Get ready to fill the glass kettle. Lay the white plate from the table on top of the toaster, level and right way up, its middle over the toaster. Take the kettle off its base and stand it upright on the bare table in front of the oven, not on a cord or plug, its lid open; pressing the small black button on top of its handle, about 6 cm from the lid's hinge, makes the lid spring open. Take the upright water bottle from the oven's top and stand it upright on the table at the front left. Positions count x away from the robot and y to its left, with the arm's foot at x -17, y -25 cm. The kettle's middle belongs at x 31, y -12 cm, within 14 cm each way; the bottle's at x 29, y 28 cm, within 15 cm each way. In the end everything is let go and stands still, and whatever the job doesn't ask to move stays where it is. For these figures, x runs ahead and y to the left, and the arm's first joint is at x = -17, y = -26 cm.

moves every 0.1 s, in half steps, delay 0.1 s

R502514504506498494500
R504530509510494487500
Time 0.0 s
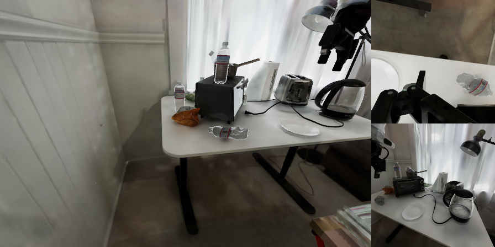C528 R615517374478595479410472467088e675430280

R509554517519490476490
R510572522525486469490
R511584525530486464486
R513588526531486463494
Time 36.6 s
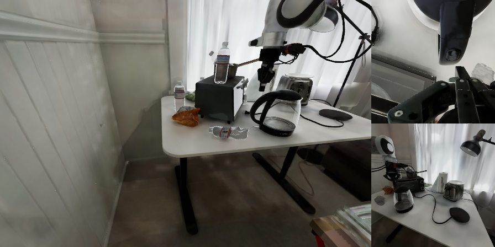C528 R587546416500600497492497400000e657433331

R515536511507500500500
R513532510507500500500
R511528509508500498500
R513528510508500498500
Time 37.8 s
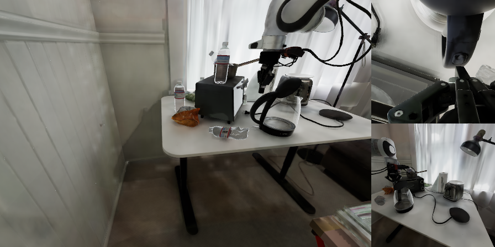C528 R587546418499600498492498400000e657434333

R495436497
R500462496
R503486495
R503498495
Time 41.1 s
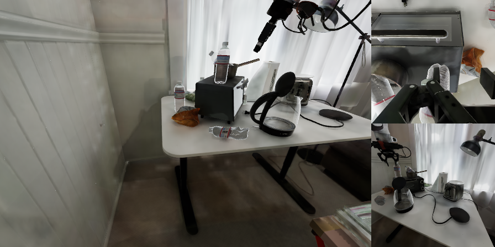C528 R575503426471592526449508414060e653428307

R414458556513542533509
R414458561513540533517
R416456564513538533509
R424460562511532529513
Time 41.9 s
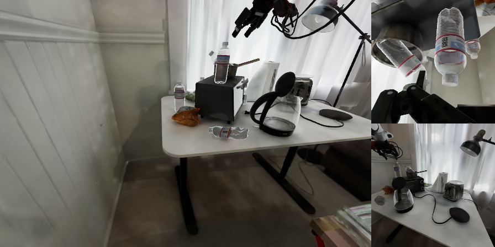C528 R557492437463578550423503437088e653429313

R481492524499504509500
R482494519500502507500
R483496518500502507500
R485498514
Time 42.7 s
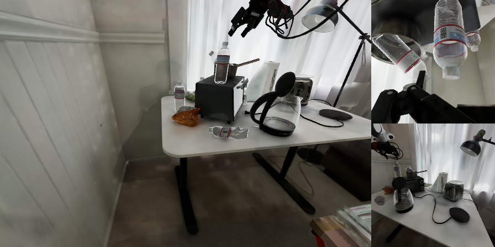C528 R555491441460576550421499438088e654429318

R502498497
R503500495
R505500496
R505500496
R505500496
R505500496
R505500496
R505500496
R504502498
R504504498
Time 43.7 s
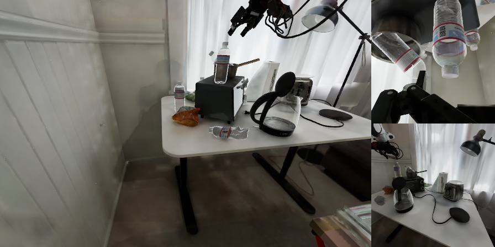C528 R554491441460576551421499438088e654429318

R504506498
R504504498
R504502498
hold
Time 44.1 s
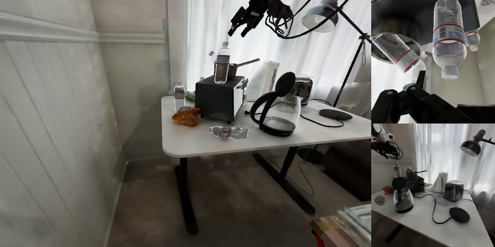C528 R554491440460576551421500438088e653429317

hold
hold
hold
hold
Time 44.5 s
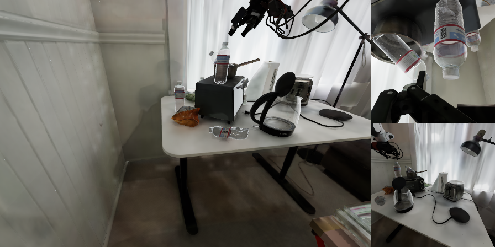C528 R555491440460576551421500438088e653429317

hold
hold
R495526509
R492552518
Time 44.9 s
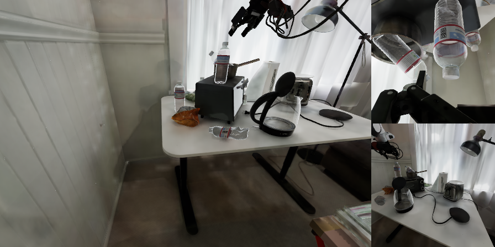C528 R555491440460576551421500439088e654429318

R480572535
R467584548
R459574546
R450570550499496506500
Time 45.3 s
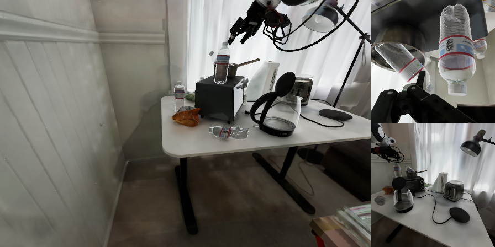C528 R555500443463577551421502439088e654431323

R445560554499498506500
R451538548
R454532543
R459526539
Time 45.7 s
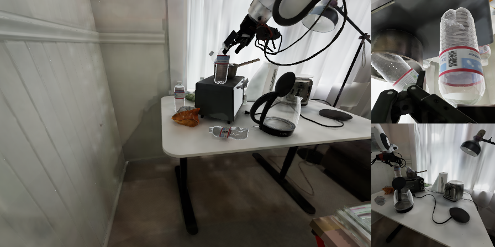C528 R552510448462578550421501439088e655435334

R466516531
R471510525
R476504521502498504460
R480500518502498504460
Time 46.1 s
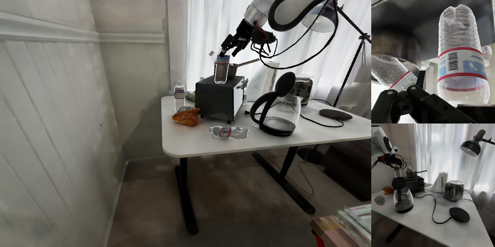C528 R549512450462578550421501439087e654437338

R484502516501498503460
R489502510499500502460
R494502506500500500460
R499504502500500500460
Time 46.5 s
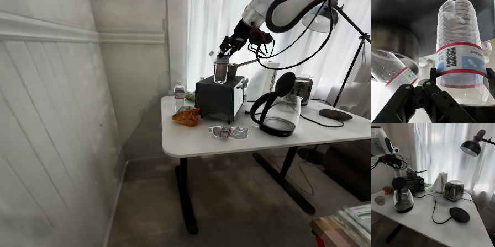C528 R547512452460577551421500438063e654438341

R501504498500500500460
R502504497498500499460
R502504497
R502504497
R502504497
R502504497
R502486497
R502468497
R502450497
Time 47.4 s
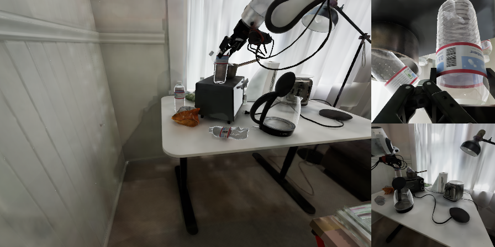C528 R547512452460576551421500438062e653439341

R502434497
R501434498
R503438499
R507448500505498499490
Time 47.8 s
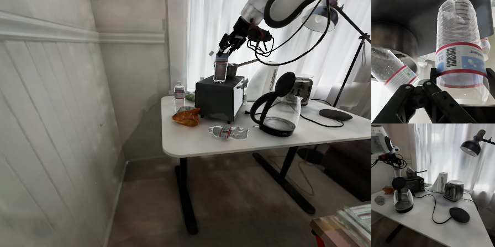C528 R546510452460578549421498439062e653438341

R508454498505498499490
R508458498505498499490
R508462498
R506472497
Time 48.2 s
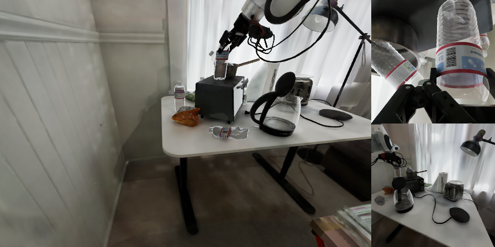C528 R546506452460577550421499439062e654438340

R504486498
hold
R500506500
R500508500
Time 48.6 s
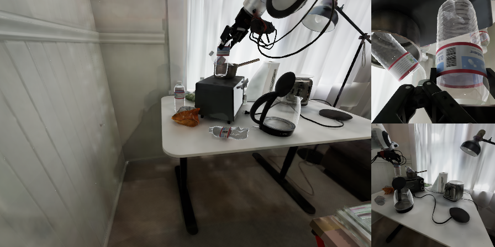C528 R547502452461577551421500439062e654437338

R499508502
R499508502
R497508501
R497506501
hold
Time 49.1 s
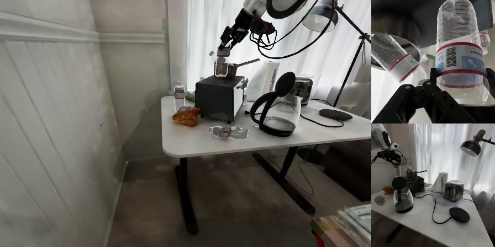C528 R547503452461577550421500439062e654437338

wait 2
R497496501
R497496501
R484496477502496501490
R472496453502492501490
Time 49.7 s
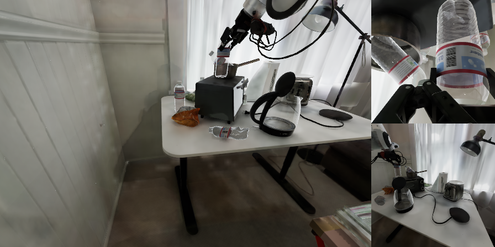C528 R547504452461577550421500438062e654437338

R459498427502490501490
R458498410500488500490
R460496402501488498490
R476494426501492498490
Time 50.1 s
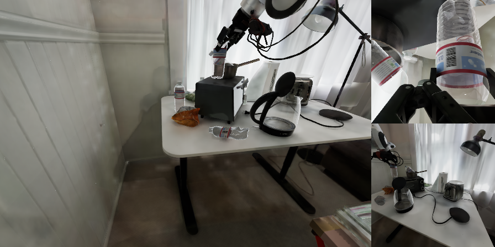C528 R540504443457577547425499434062e653436336

R480492428504494498490
R480492428503494499490
R471494418503492499490
R478494431503494499490
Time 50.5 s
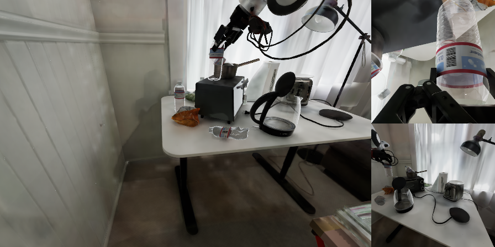C528 R535504432455577545428499430062e652434331

R474498429503492499490
R473502427503490499490
R468506421503490499490
R476504435503492499490
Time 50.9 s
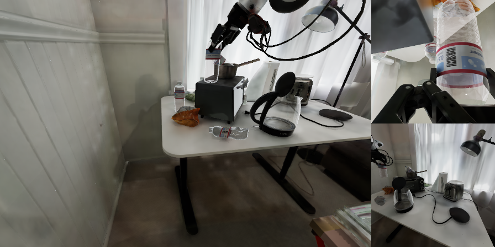C528 R529505421453577542432499426062e651432327

R473512435503492499490
R470520436504490500490
R464528430503488502490
R471522446503490502490
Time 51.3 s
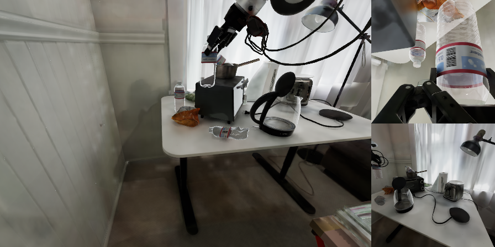C528 R524508411450578539437499422062e650432325

R469532450502490501490
R465542454502490501490
R456554449502488501490
R460546461501490503490
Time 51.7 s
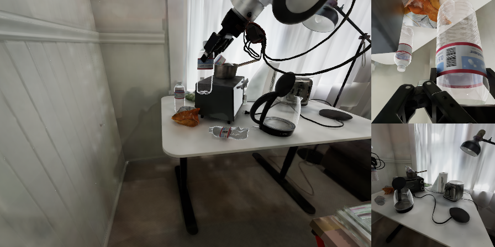C528 R519513403449578536443501418062e649432325

R460554465500490504490
R460560470500490504490
R456570468500488504490
R463558472498492503490
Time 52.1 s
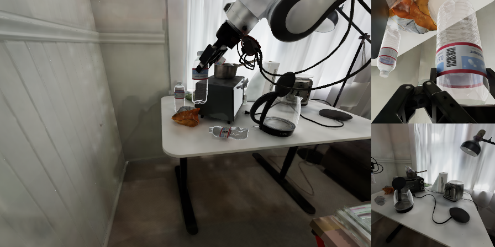C528 R514522397446578533449502414062e646435330

R462562471498490503490
R457562470498490503490
R453568470500488504490
R458552477500492504490
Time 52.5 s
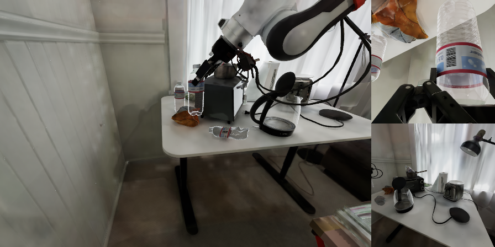C528 R510532392444578528456501410062e642438335

R459558483498494503490
R463566488500496504490
R466568491500496504490
R472580493
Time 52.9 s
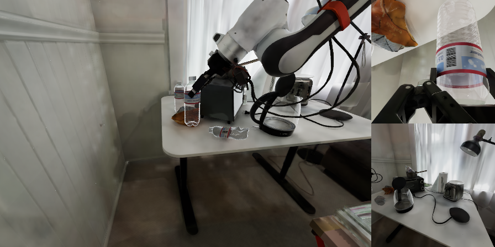C528 R507542388443578526460501408062e637442339

R474588497
R479572500
R479562500
R481550501
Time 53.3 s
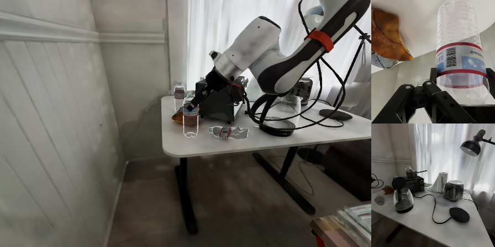C528 R506555387442578524461500408062e629447341

R481538501
R484530500
R484526500
R487524499
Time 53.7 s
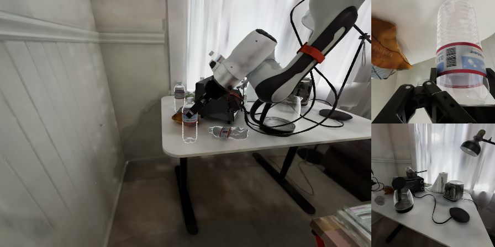C528 R505562387442578524461500408062e624450340

R488518500
R489512498
R492510498500500500526
R493510496500500500526
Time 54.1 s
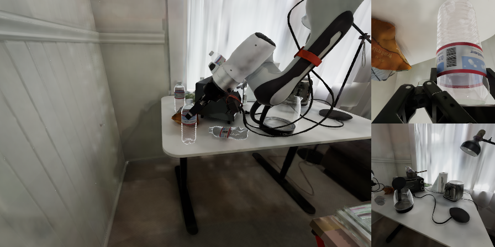C528 R504563388441577525461500408062e622451339

R493508496498500499526
R498510496498502499520
R516496489498502496511
R536482482
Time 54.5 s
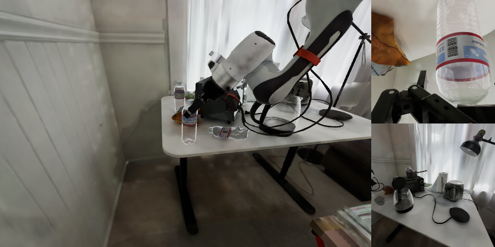C528 R503561388440576525462500408087e622451339

R560454473
R585436466500502493500
R598434463501502491500
R603440463503502488500
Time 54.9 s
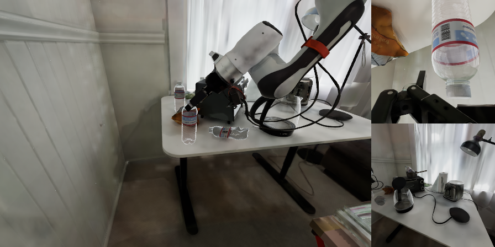C528 R505552386437574524462497408088e628447339

R586472467502502485500
R569500473500502484500
R552520479499502486500
R538528483499502486500
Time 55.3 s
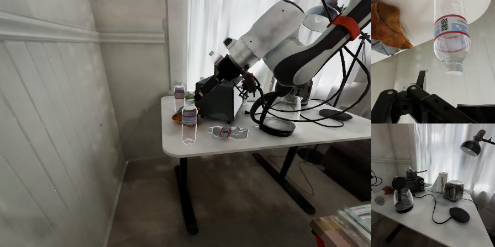C528 R512543384437574525461498408088e638440335

R532528489500502488500
R528526491500502488500
R523518493501502491500
R515508495501500494500
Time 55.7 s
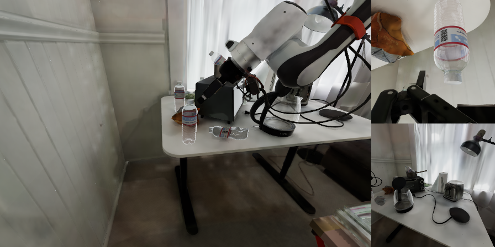C528 R515546382440576524461499408088e639439335

R508500498
R503498499
hold
hold
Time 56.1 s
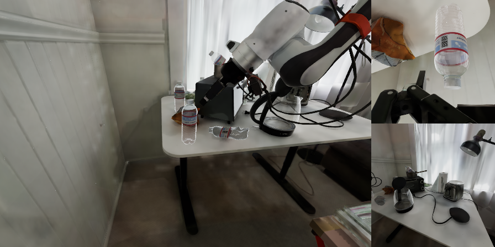C528 R517546382442577525461500408088e639438333

hold
hold
hold
hold
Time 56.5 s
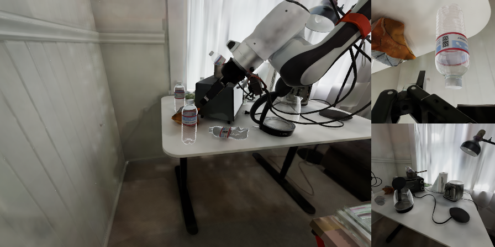C528 R517546382442577525461500408088e639438333

hold
hold
hold
hold
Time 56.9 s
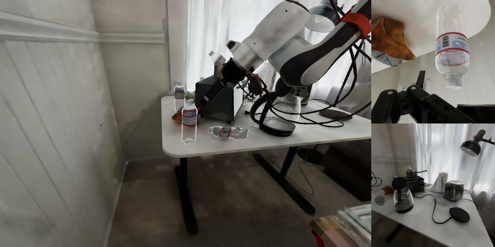C528 R517546382442577525461500408088e639438333

hold
hold
hold
hold
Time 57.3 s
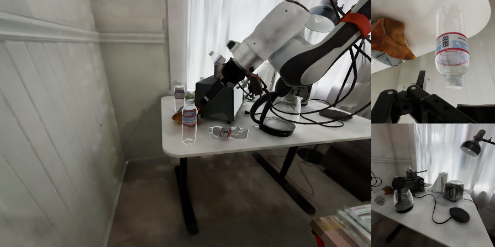C528 R517546382442577525461500408088e639438333

hold
hold
R496498500
done
